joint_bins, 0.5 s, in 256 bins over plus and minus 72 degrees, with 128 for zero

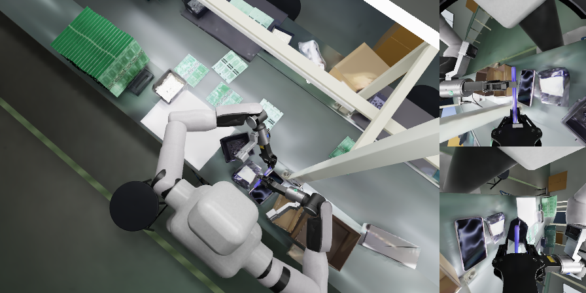R joints 7 50 -24 -117 -17 -51 60, 262 -43 161, -10 80 -59, 15 60 79, 41. L joints -55 32 68 -84 5 -52 -62, 341 -37 152, -31 -69 -66, -8 71 -70, 10. Camera 66 52 1377, 16 12 -98, 63 -77 1

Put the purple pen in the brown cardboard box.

130 130 125 128 127 128 124 0 124 129 133 128 128 128 133 0
